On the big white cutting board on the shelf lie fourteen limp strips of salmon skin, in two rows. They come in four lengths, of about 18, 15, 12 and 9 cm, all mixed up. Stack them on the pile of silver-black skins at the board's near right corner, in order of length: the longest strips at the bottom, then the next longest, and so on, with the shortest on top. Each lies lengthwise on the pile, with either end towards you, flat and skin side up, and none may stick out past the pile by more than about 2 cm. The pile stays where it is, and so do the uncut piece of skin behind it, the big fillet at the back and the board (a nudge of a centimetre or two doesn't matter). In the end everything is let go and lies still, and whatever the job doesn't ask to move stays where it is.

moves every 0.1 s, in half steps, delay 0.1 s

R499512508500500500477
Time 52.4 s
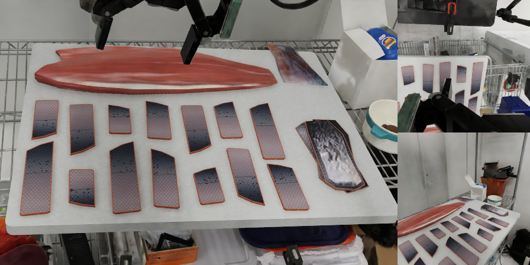C540 R495579371476597502405477477088e550501257

R498526520500500497477
R496548537499500496479
R495568551498500494489
R496556542
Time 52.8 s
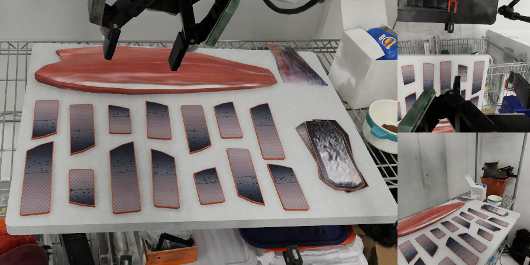C540 R494583375476597503405478478065e549499261

R498562548499500493500
R497564554499500493500
R499556552501500492500
R500562557501498492500
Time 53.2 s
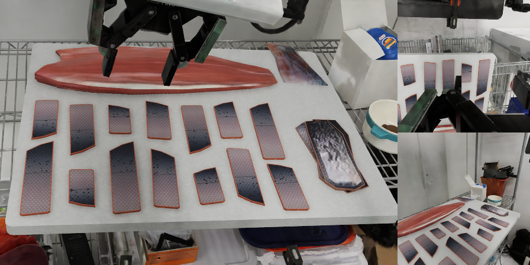C540 R493592380478598502404479479066e546497269

R499566562500498490500
R500556560498498491500
R501562564498500491500
R500564570498500491500
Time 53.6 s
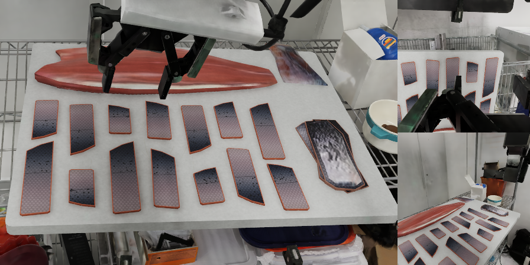C540 R492602386481598502404482480066e542495279

R501558564499500493500
R498562567498500491500
R497566569498500491500
R498558564499500493500
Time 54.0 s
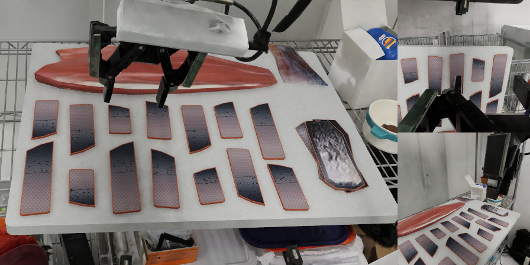C540 R492611393484599502403484480066e539494291

R498564567499502493500
R497568569498502491500
R498560564498502491500
R496566565498504491500
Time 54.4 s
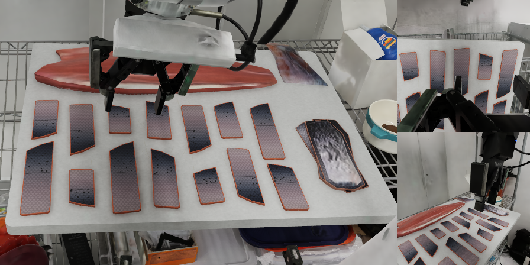C540 R492621401487599502403487480066e535496303

R495572566499504493500
R495564561499504493500
R497572559499502493500
R497578559499502493500
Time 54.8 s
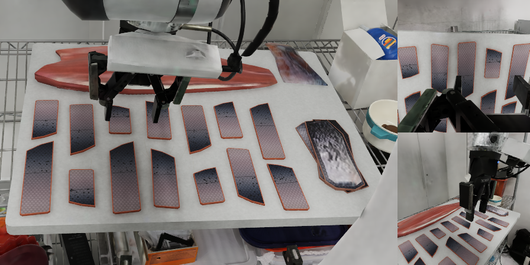C540 R491630408490599501402490481066e532499315

R497570554499504493500
R499576552499504493500
R499582552498504491500
R501572548499504493500
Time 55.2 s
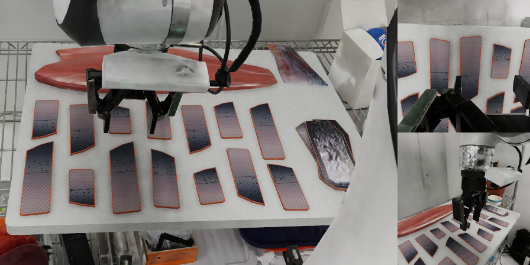C540 R490642414493600501402493481066e528505327

R501580546499502493500
R500586544499502493500
R499576537499502493500
R498582535501504492500
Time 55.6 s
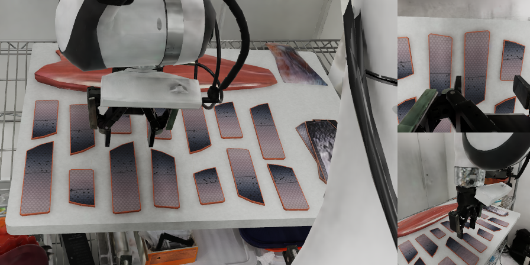C540 R490652417495600500402495482066e526511335

R500582531501504492500
R500578528501502492500
R501558523499502493500
R502548522
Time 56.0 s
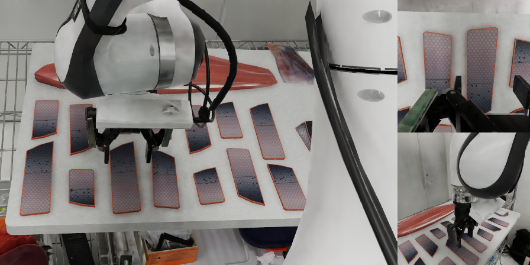C540 R489665420498600499401498483066e522518342

R502540522
R502536519
R504532515
R504530515
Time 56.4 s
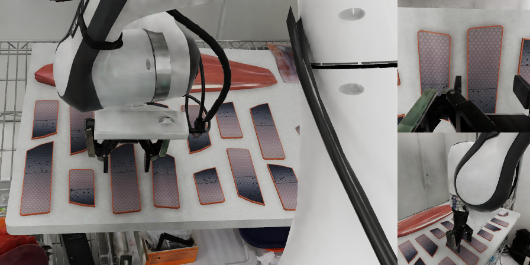C540 R489670421498600499401498483066e521521345

R504526515
R504524515
R503522513
R504524512
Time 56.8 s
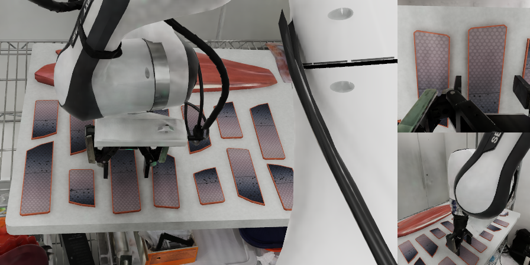C540 R489673421498600499401498483066e520524347

R504518512
R504512512
R504506512
R504502512
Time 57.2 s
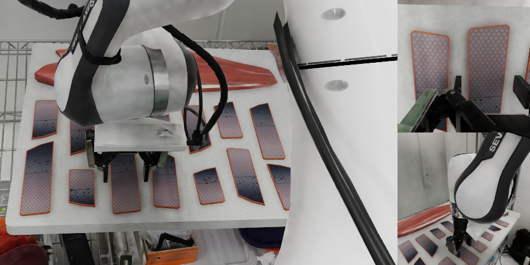C540 R489676421498600499401498483066e520525348

R505502509
R504502505
hold
hold
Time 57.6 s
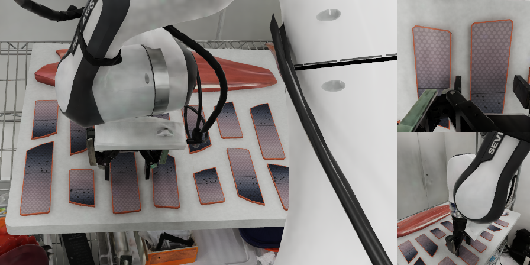C540 R490676422499600500401499484066e519526349

hold
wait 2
R497506497500500500493
R498512494500500500493
R496516493500500500494
